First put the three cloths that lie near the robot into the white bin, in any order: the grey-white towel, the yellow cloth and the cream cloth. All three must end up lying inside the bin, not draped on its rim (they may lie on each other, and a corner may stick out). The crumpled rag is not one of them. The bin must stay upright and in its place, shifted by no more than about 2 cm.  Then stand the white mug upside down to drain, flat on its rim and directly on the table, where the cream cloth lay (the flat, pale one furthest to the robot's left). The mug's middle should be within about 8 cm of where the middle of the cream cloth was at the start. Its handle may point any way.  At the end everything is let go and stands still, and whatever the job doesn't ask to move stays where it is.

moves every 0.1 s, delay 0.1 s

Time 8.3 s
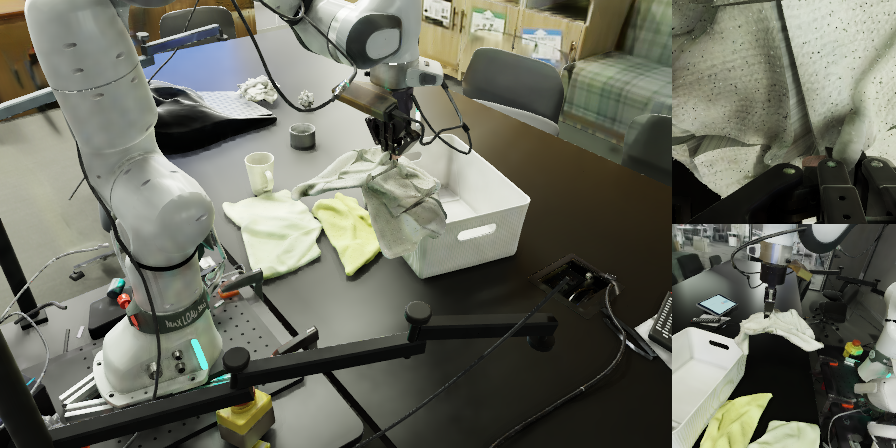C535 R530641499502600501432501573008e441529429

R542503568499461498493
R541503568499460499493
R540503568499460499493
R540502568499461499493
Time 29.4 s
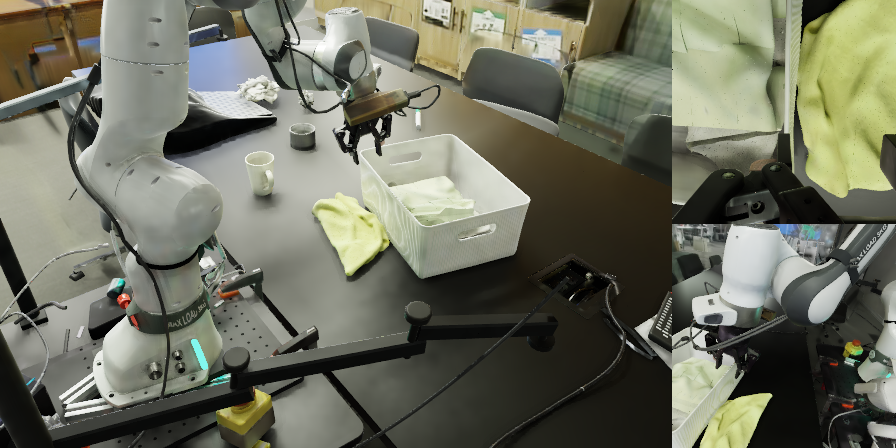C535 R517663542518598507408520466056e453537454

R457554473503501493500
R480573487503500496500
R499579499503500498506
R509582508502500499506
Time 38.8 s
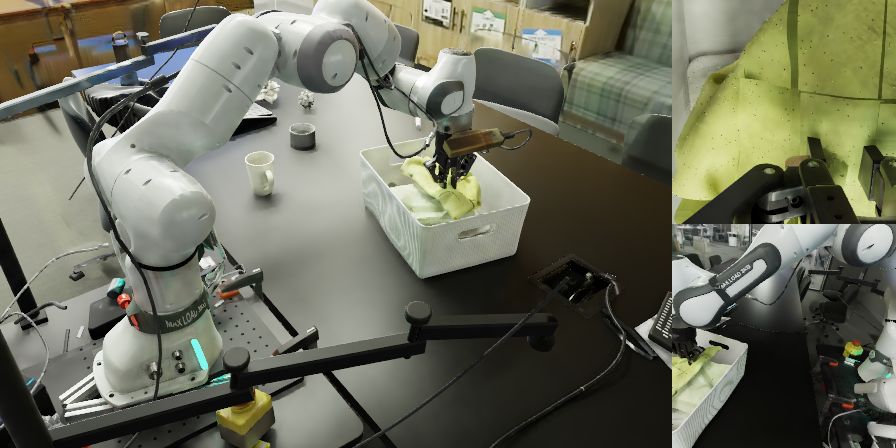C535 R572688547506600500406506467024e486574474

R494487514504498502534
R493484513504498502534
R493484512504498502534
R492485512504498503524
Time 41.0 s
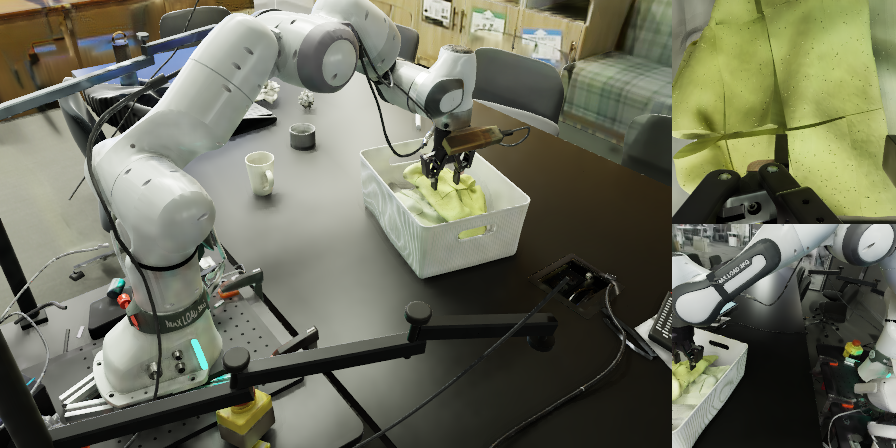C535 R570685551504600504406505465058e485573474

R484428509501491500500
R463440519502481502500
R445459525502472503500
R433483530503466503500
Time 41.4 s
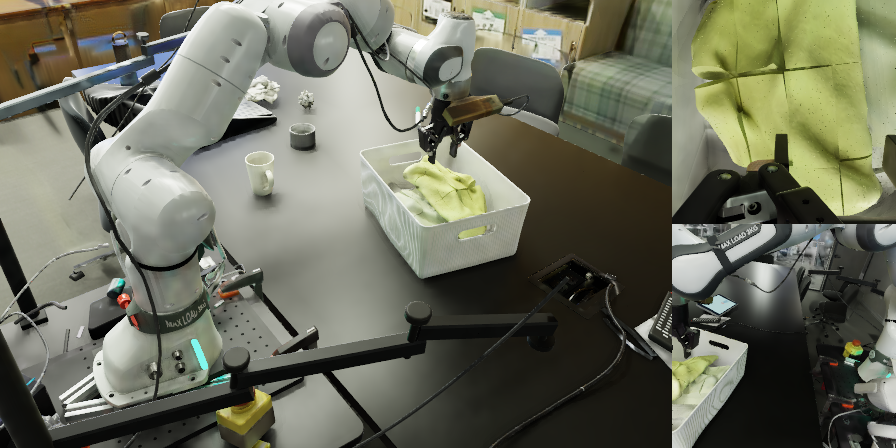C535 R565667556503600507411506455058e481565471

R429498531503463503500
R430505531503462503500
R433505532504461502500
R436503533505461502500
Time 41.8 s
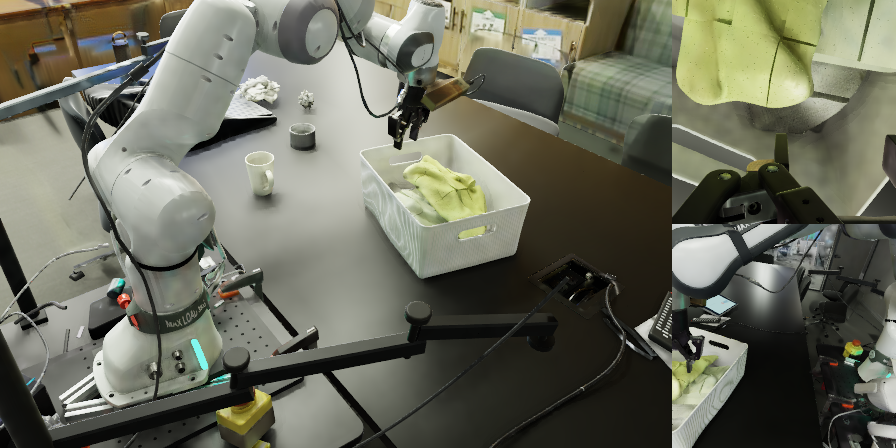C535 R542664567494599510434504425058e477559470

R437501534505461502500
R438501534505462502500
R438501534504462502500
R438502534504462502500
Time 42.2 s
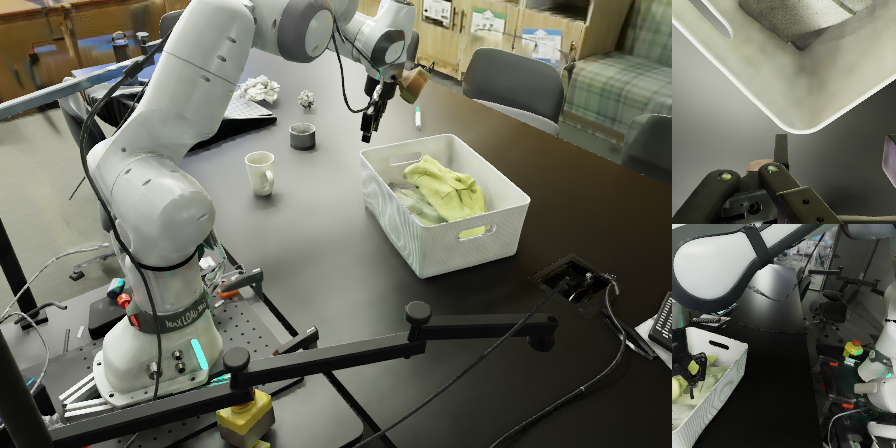C535 R520664578485598512468507405058e474559472

R439504536504462502500
R441509539504461502500
R442512542504461502500
R444522545504462502509
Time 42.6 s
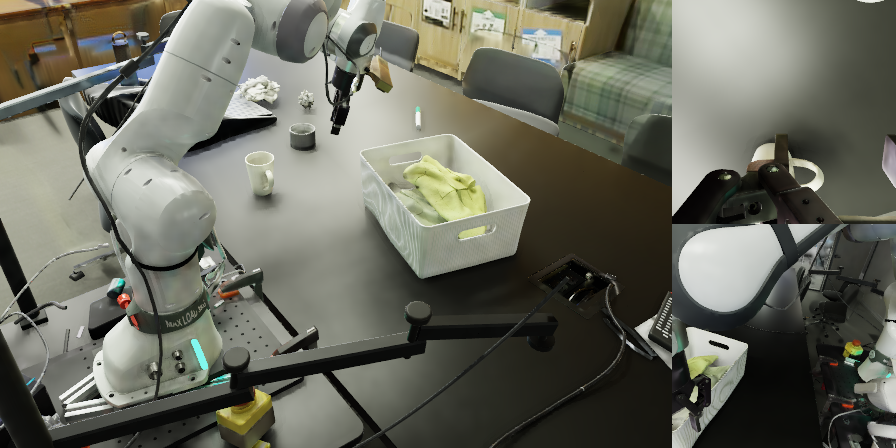C535 R498662587477597510507512401058e471560475

R444530548504462502509
R446543548504464502515
R447553548504465502509
R454560545504469502516
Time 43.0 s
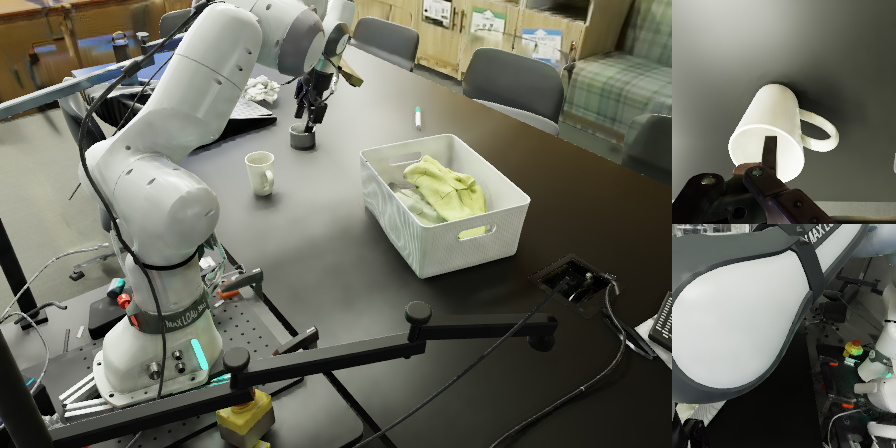C535 R476668597471596504545517412073e469569483

R460562542504473502510
R474553535503480501511
R485543529502486501500
R498529520501492500500
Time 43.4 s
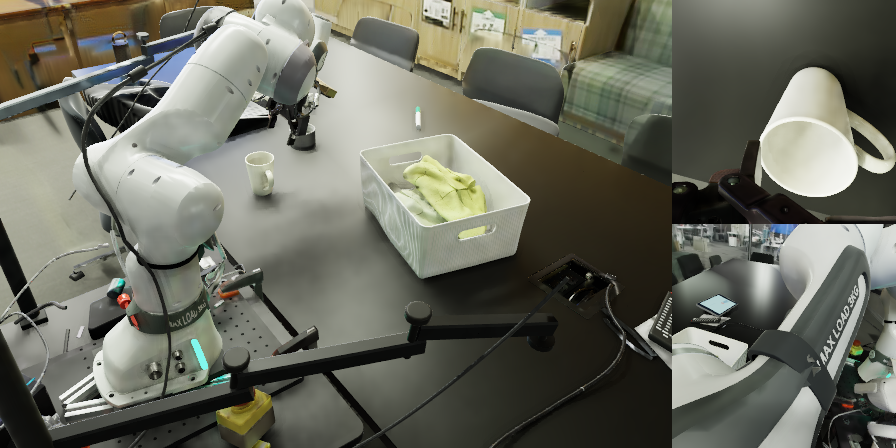C535 R460682606467594498567522429088e465583493

R506518515501496499500
R510511510
R511508507
R509509505
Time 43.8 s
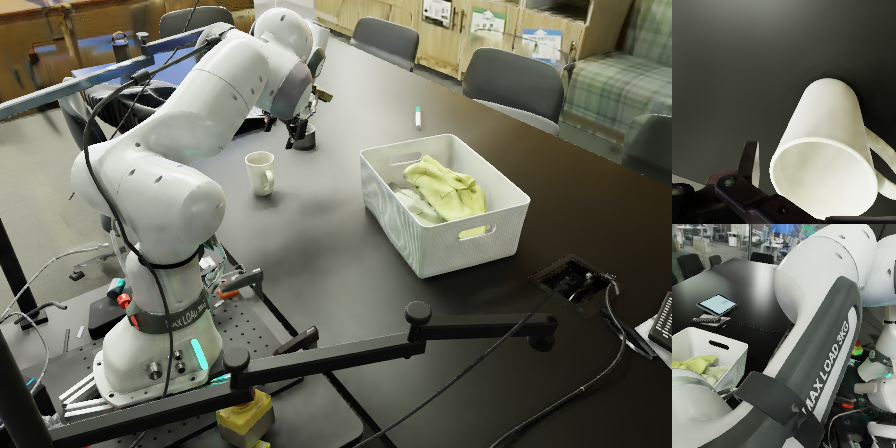C535 R459685610466594498570524433090e464591497

R507510504
R506510505
R505506506
R504501505
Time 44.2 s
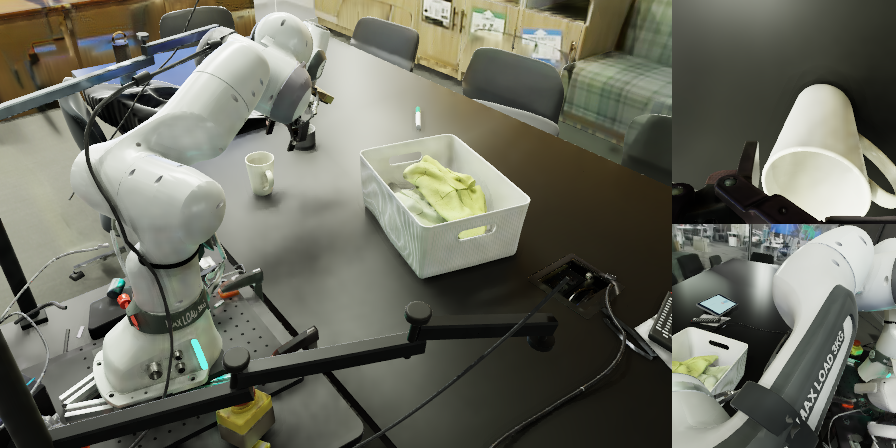C535 R460688610467594497571522433090e463593497

R503497503
R502496501
R501496500
R500498498
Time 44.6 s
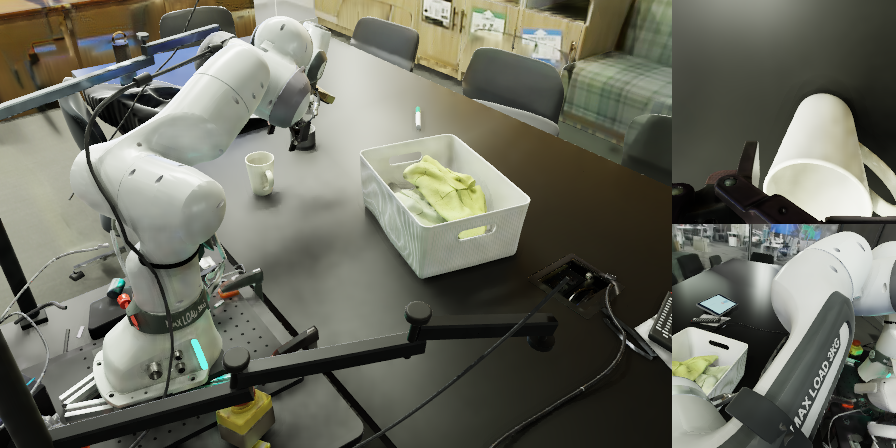C535 R461688611468595498571523433090e463595498

R500499498
R500500498
R500500498
R500500498
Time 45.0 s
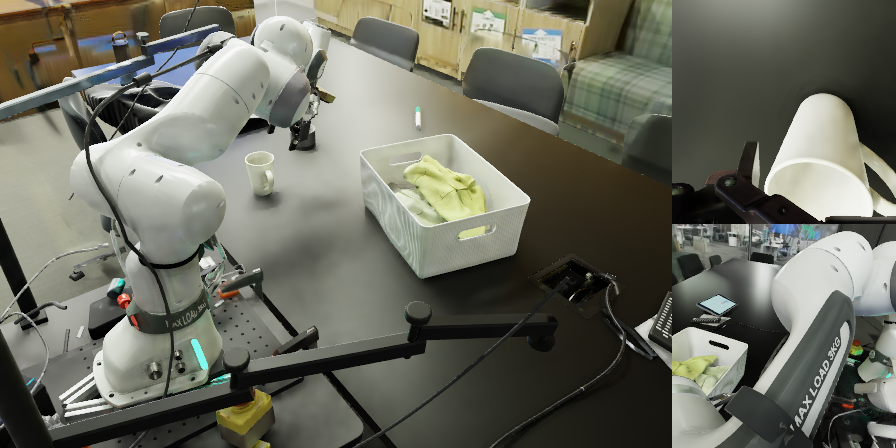C535 R461688611468595498570523433090e463595498

R500500498
R500500498
R500500498
R500500498
R500500498
R500499498
R500499498
R500498499
hold
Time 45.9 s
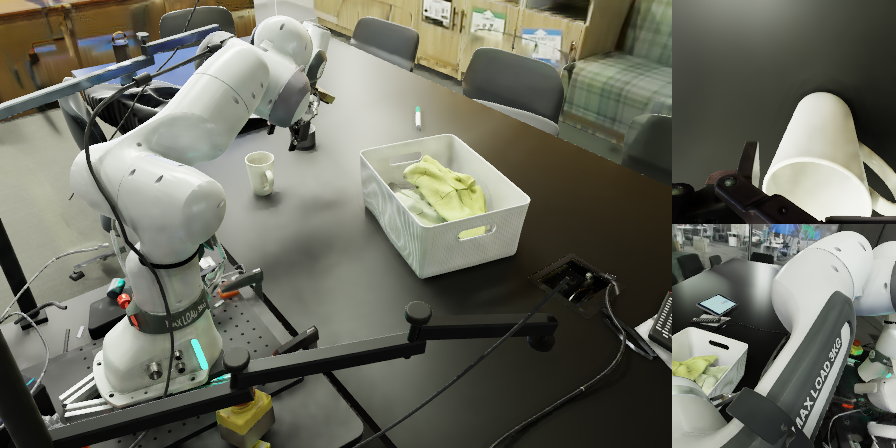C535 R461688611468595497570522433090e463595498

hold
hold
hold
hold
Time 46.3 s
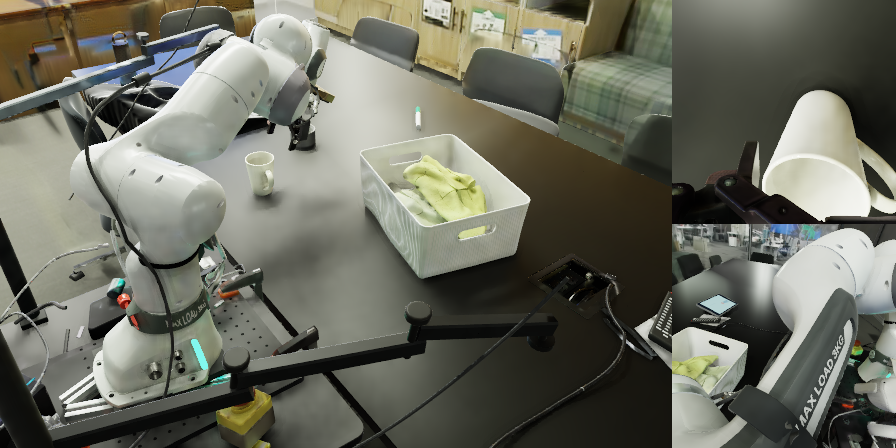C535 R461687610468595497571522433090e463594498

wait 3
R496513498499501500500
R492525495497501500500
R487536492495501500500
R483542492494501500500
R479538493494501500500
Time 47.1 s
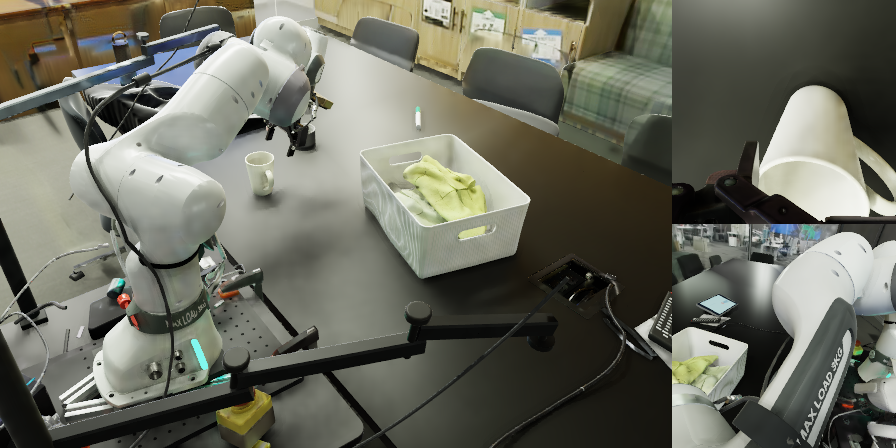C535 R459693607468595494570519431090e463595498

R478531493494500500500
R478522493494500500500
R479516492493500499500
R481512491493500499500
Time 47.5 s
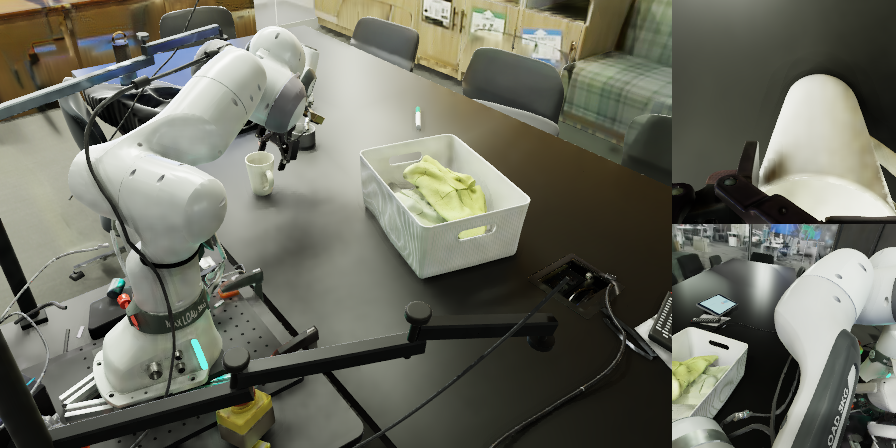C535 R452701604468594488570515430090e460599500

R482511490493500499500
R488509494495499500500
R493507497496499500500e497515503
R498506499
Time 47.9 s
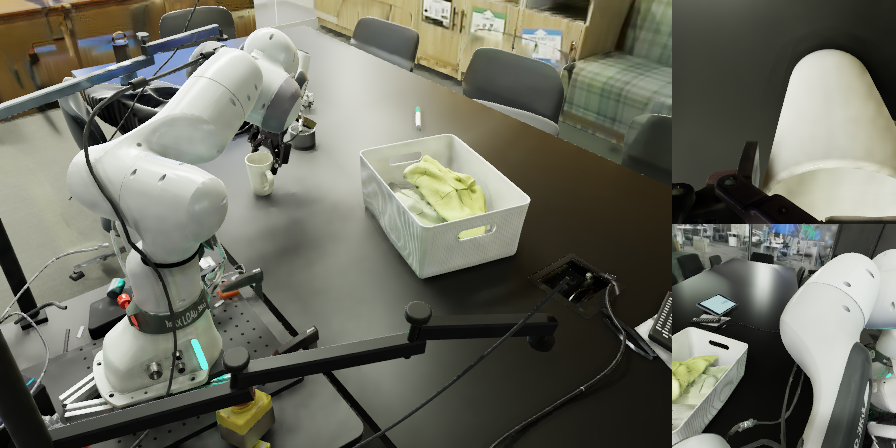C535 R447703601468593483570510429090e458600501

R499504502
R499503503
R500503503
R500502504
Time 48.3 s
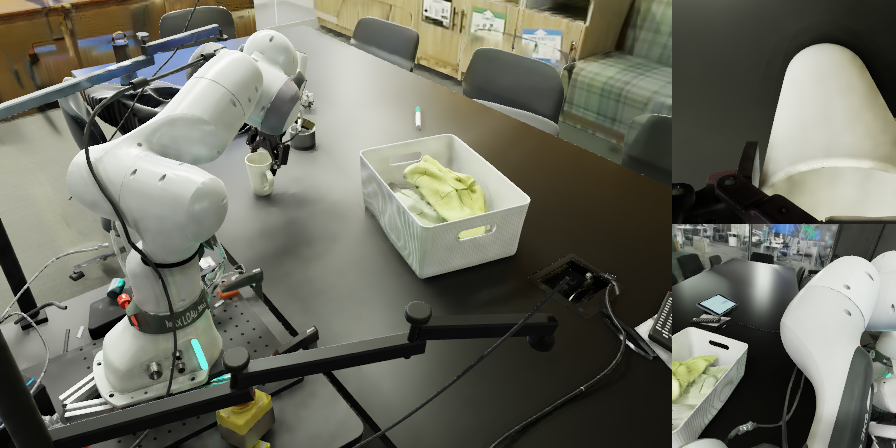C535 R447704600469593480571508430090e458601501

R502500506
R503498506
R502496505
R501496503
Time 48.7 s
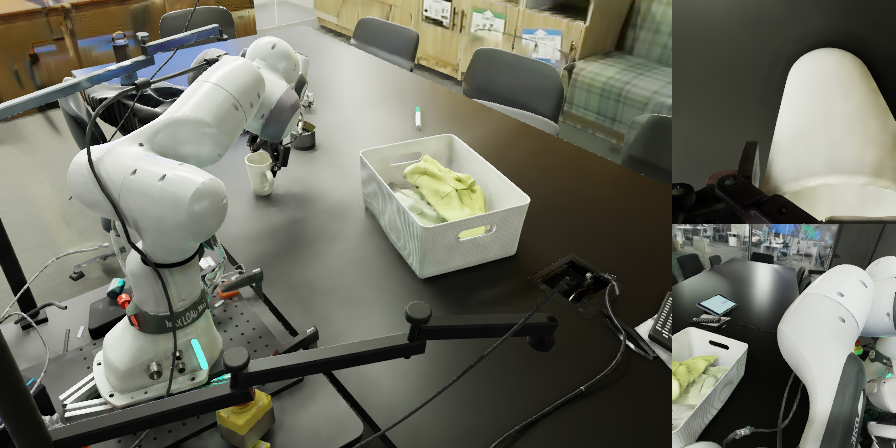C535 R447705601468593480570509429090e458604501

R500497501
hold
hold
R499500498
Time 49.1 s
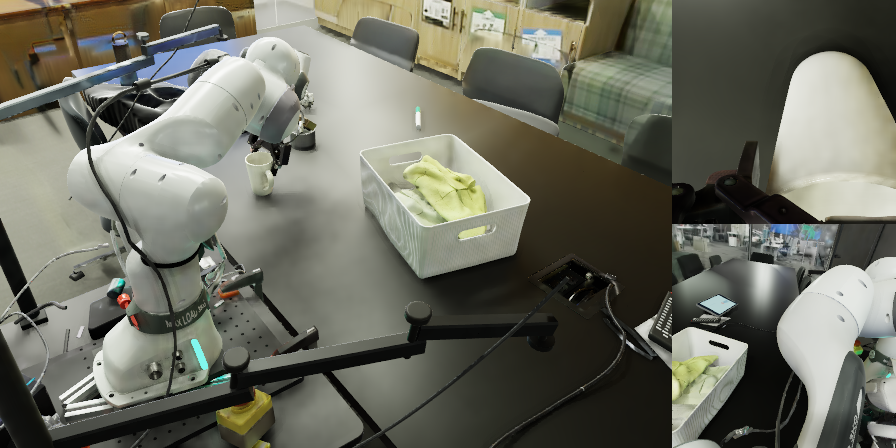C535 R447705602468593481570510429090e458605501

R499500498
R499500498
R499500498
hold
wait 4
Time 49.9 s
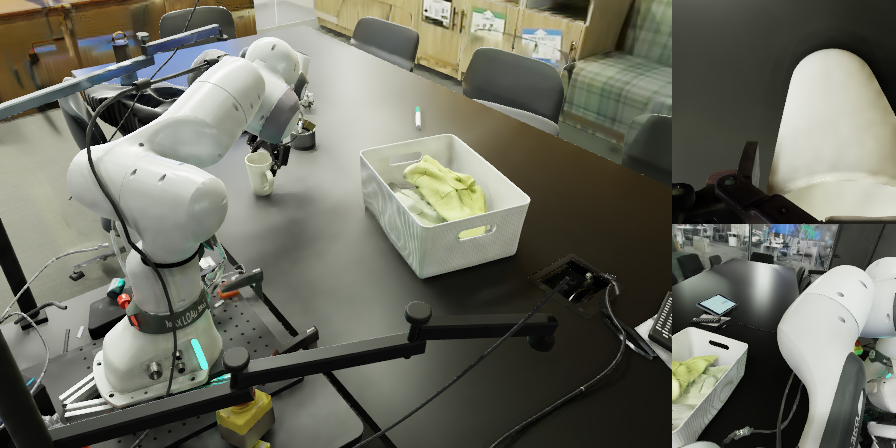C535 R447705601468593480570509429090e458605501

R502499500
R502499500
R502499500501500499460
R502500500501500500460
R501500500501500500460
R501500500500501500460
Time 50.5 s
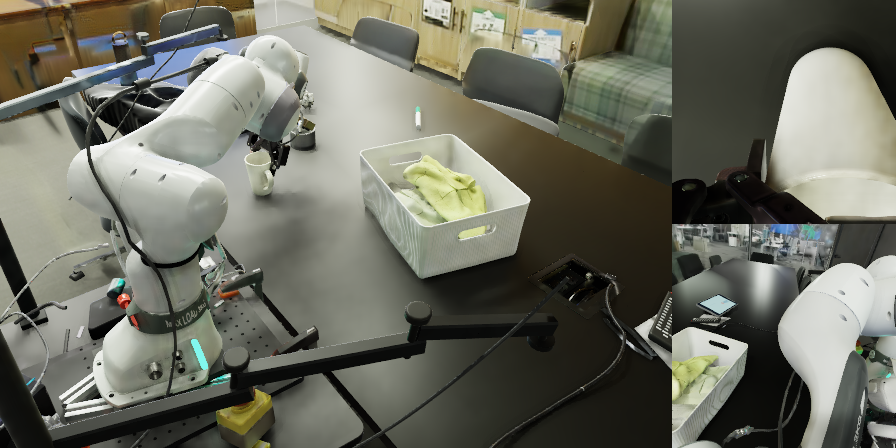C535 R447705601468593481570509430082e458604501

R501500501500501500460
R501500501500501500460
hold
hold
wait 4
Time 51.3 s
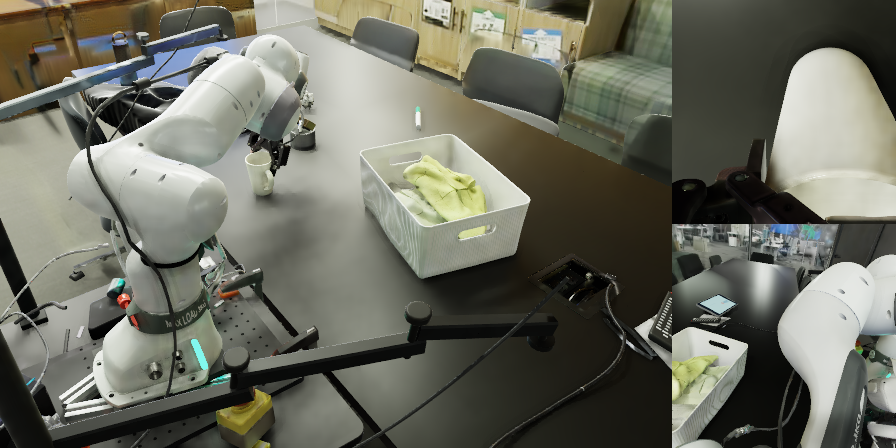C535 R447705601469593481570509429082e458603501

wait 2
R509489498500502501490
R518477495500504501490
R533471493500514501490
R543466491500524501490
R548466489500532502490
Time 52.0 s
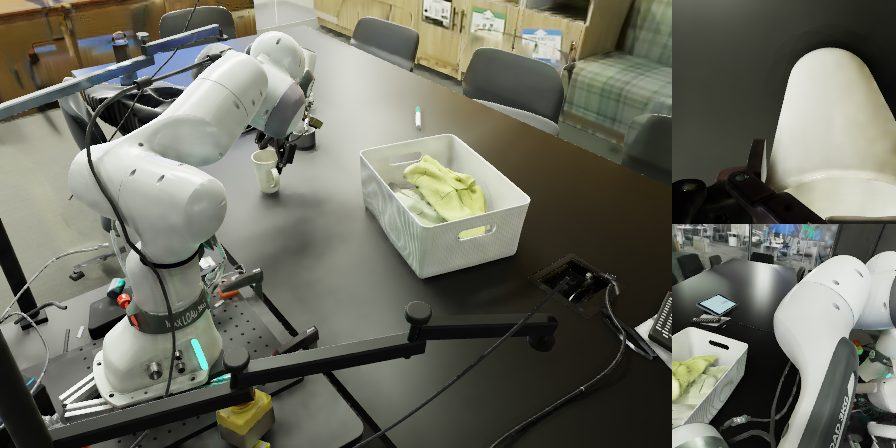C535 R454702601468593484564509424082e462600499

R550469486499536502490
R545473483498537500490
R540476481497538499490
R531478477495538496490
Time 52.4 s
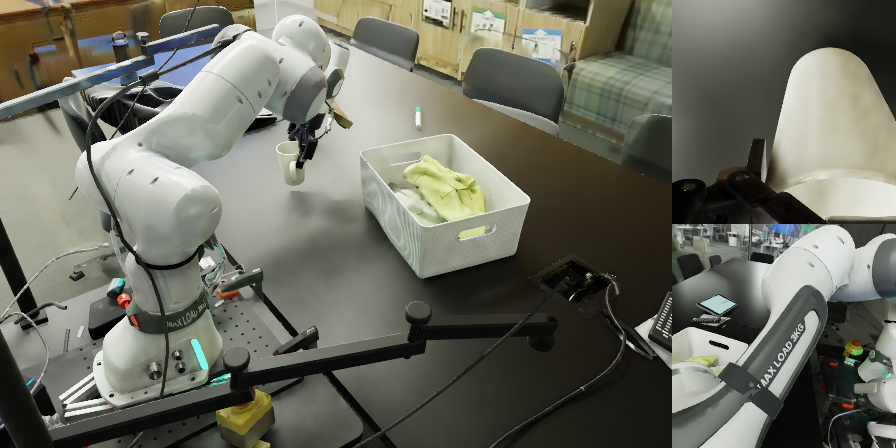C535 R473695600465593497532509406082e471589492

R524479474494537494490
R515481468491536491490
R508482464489535489490
R502483459486534487490
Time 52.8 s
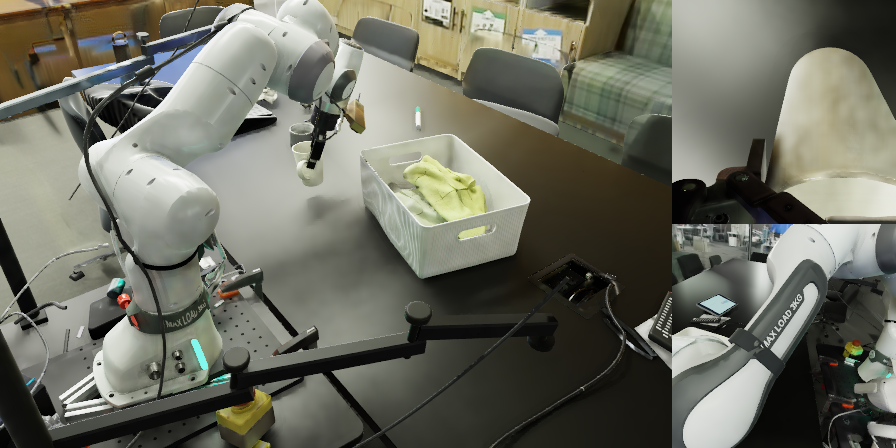C535 R484693593472596504494502400082e473578486

R497484457485533486490
R495485457484532484490
R496486457484531483490
R497487457483530482490
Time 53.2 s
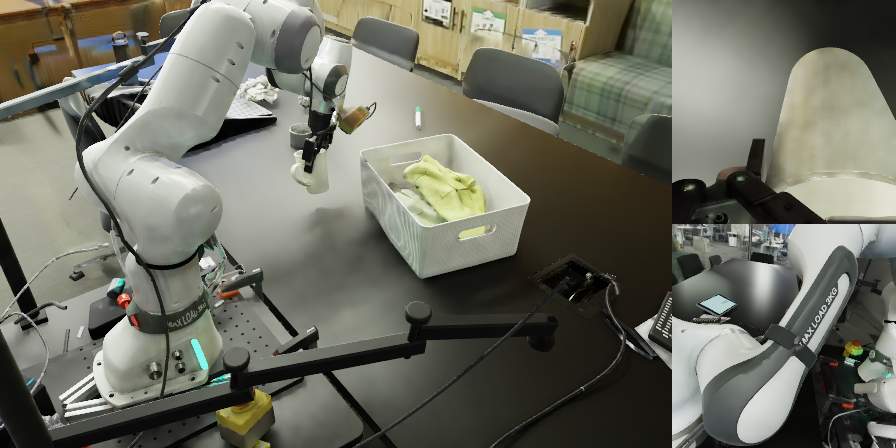C535 R486691581484599496459490409082e467567484

R499489457483529481490
R499490455481528480490
R499491453480527479490
R498493451479525478490
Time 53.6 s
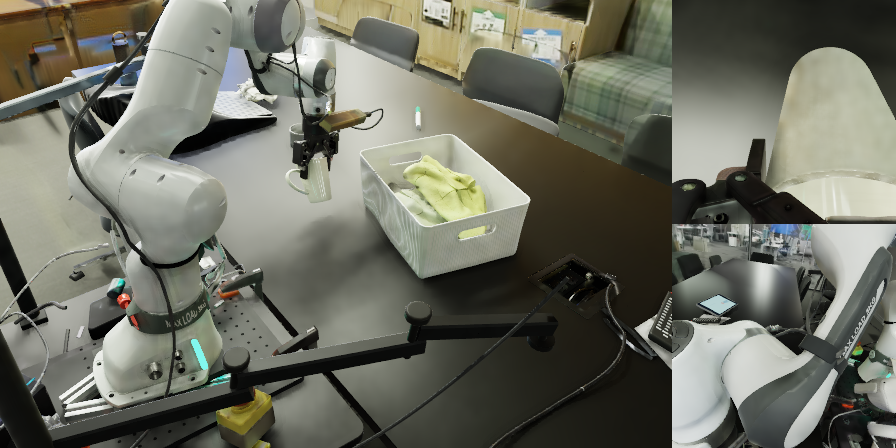C535 R488690568498598481430485430082e459561484

R498495451478524476490
R497499449477520474490
R497502448476517473490
R496509447474510471490
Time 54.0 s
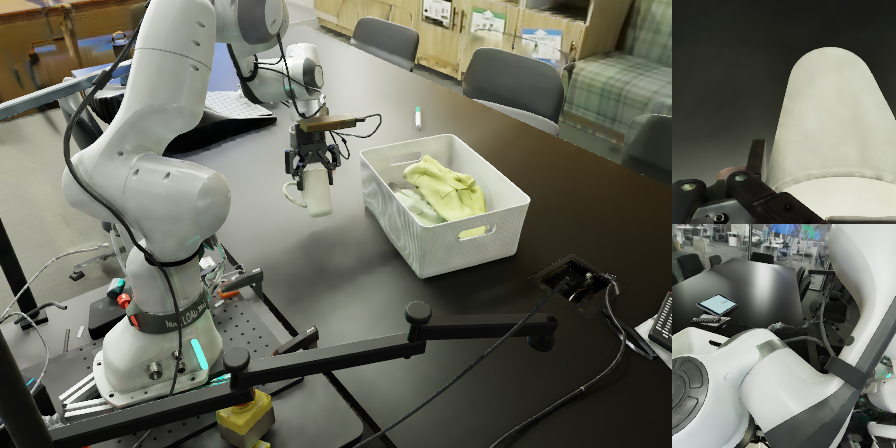C535 R489691551511590459412490454082e452561486

R496515447472505471490
R496519451472501472490
R497520456472499473490
R499522467477498477490
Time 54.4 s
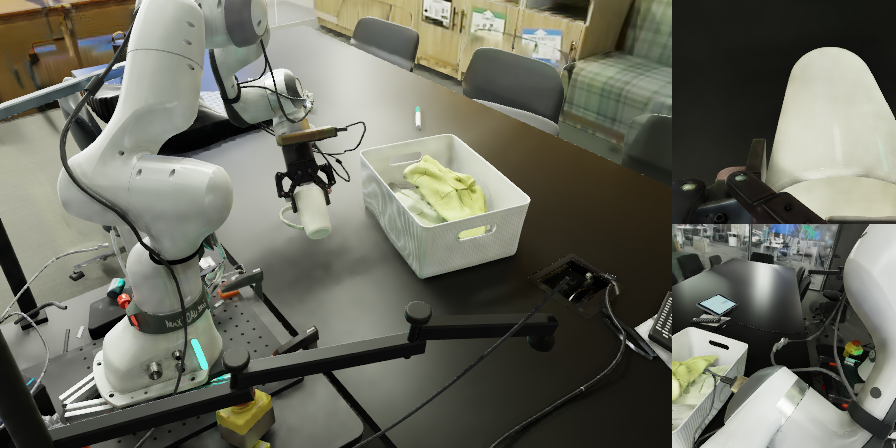C535 R487696533527571435407502463082e445566491

R501523479481497481490
R503526494488497487490
R503528503492497491490
R503522509495497494490
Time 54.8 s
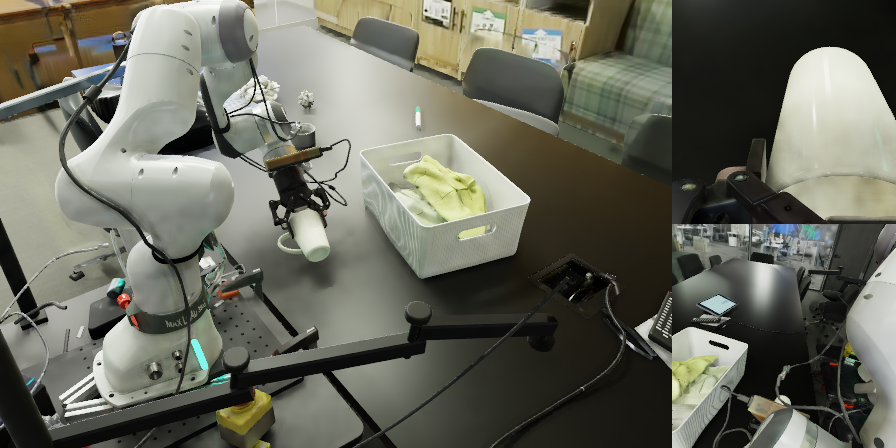C535 R486705523536555425408510463082e440576497

R503516511496497496490
R502512512497497497490
R501510512497497497490
R500506512498497497490
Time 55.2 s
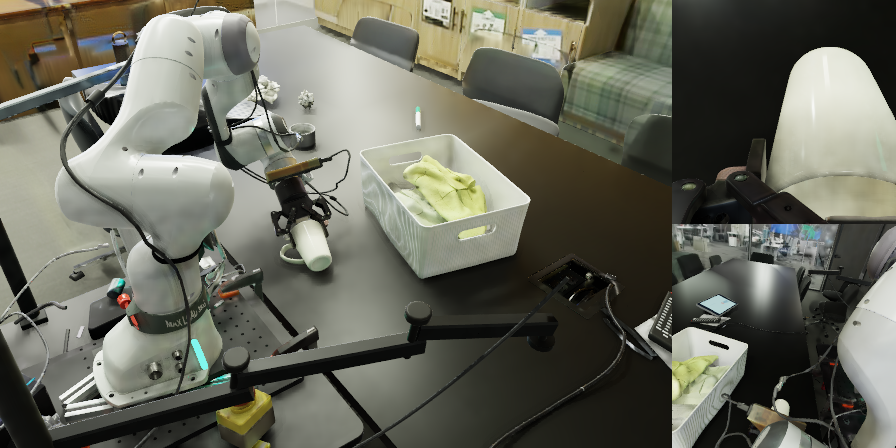C535 R487711522537553424408512463082e440582500

R499503511498497497490
R499503510498497498490
R499503510498497498490
R499503510498497498490
R499503510498497498490
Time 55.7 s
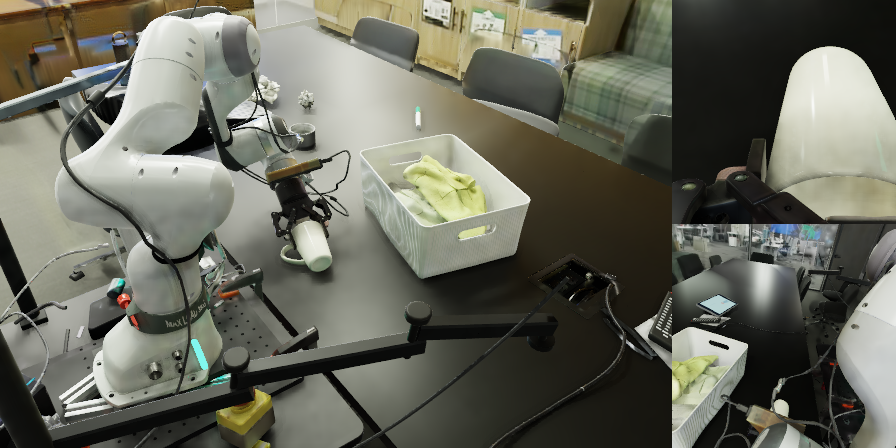C535 R487711523538553424408512463082e440583500

R499503509498497498490
R498504507499498498490
R498504505
R498504504
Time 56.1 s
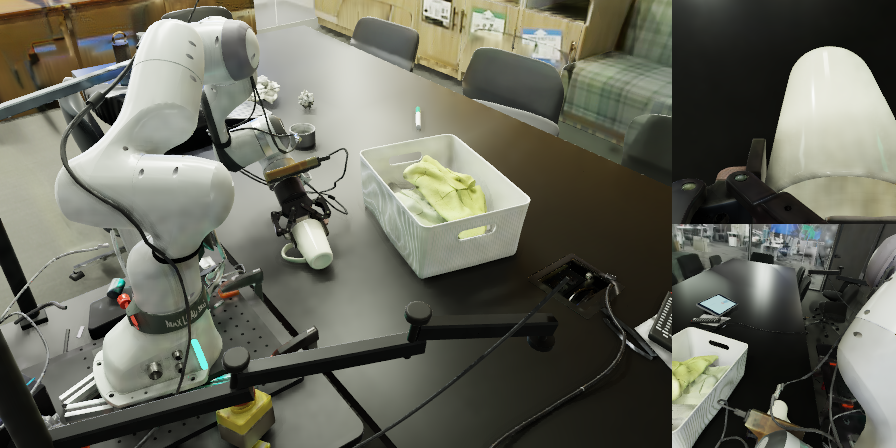C535 R488711524541550423409513460082e439585501

R498504502
R499505502
R499505501
R499505501
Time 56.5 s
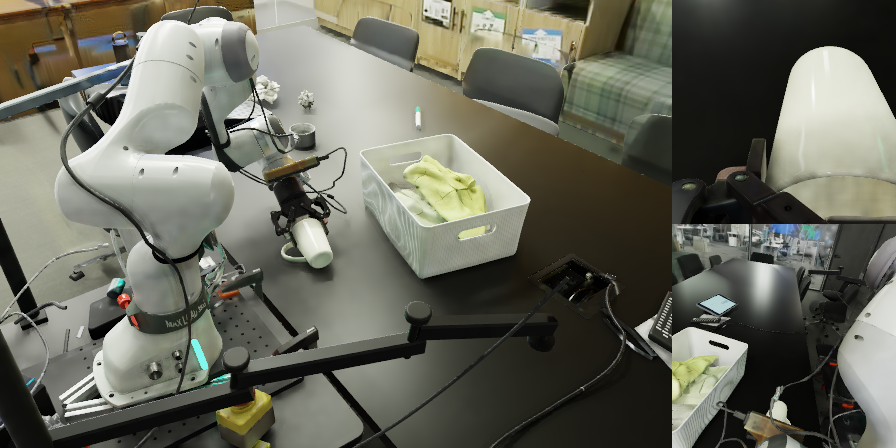C535 R487711525541549423409513460082e439586501

R499505501
R499505501
R499505501
R499505501
R499505501
R499505501
R499505501501500501514
R499505501501500501508
R499505501501500501508
R499501498
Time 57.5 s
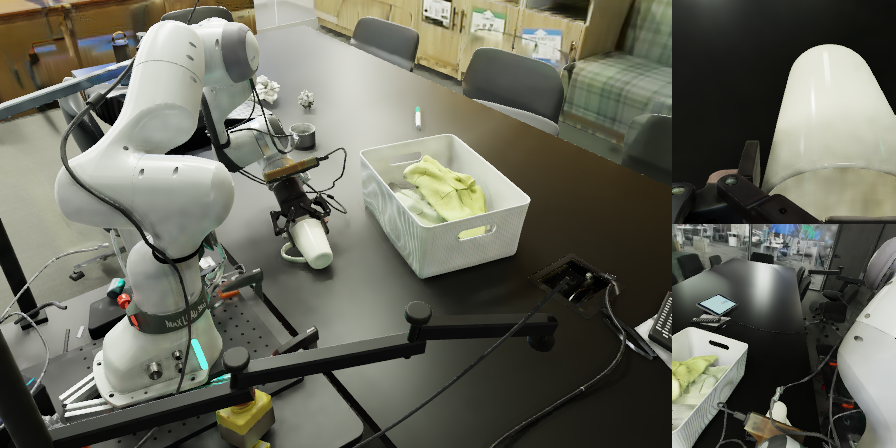C535 R487712526541550424409514460089e439586502

R501499497
R501499497
R501499497
R501499497
R501499497
R501499497
R496485506504501504500
R491472515509501507500
R492465513519502513500
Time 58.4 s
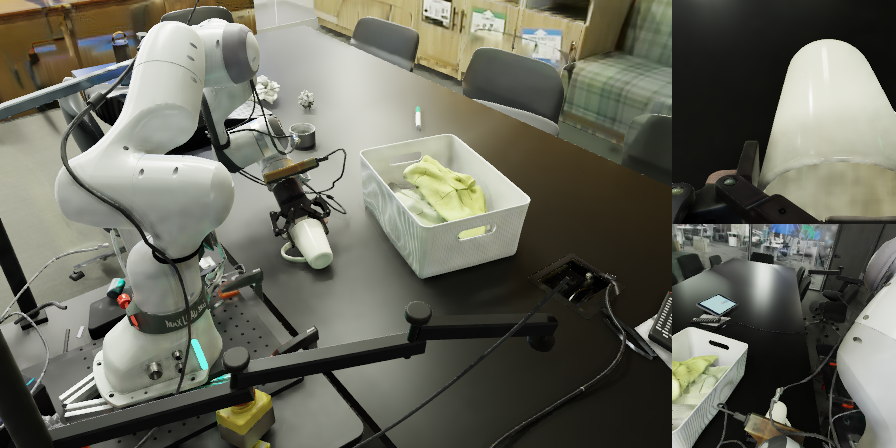C535 R487712527541552425409514460090e439585501

R493459506527503518500
R496458489531504523500
R498458475532504525500
R498460466532503525500
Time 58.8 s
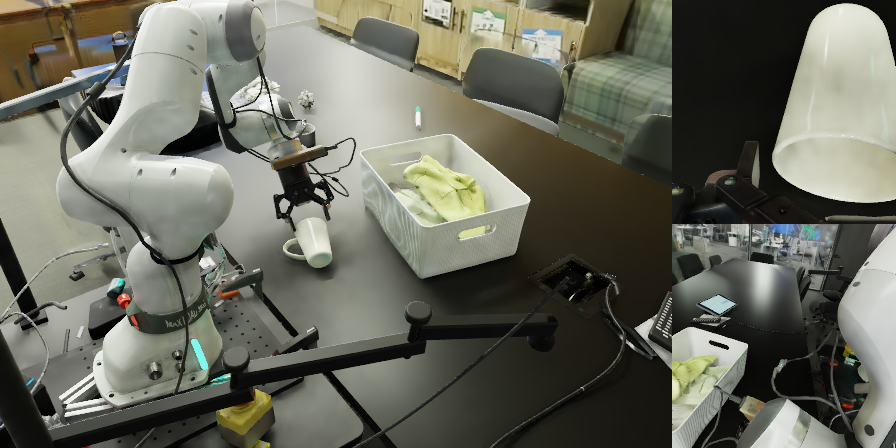C535 R488708535531575441407512465090e444571494

R495463463533502525500
R492468463533502524500
R490471465533501524500
R490478466533501523500
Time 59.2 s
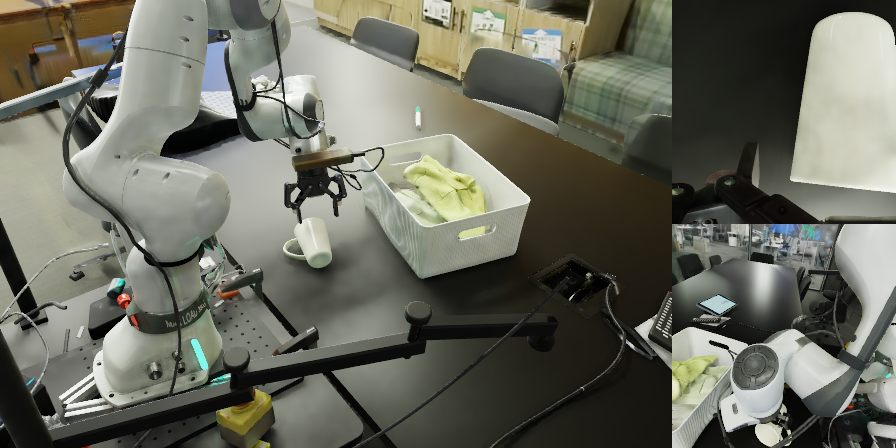C535 R491701532509595471404500472090e454552476

R492484468534500521500
R494492469534500520500
R495497471530500517500
R497499474523499512500
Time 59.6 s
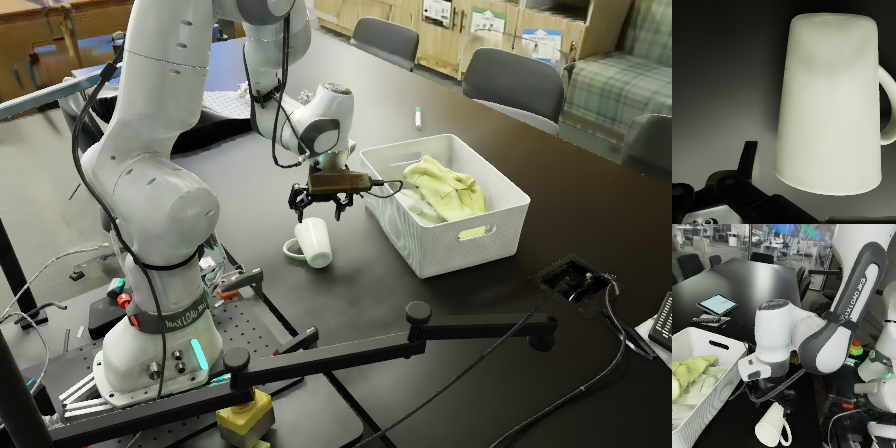C535 R490699527485599506404487474090e463544461

R498502477524499512500
R497506480527499514500
R496511481531499516500e565525440
R498515480534499518500e574537431
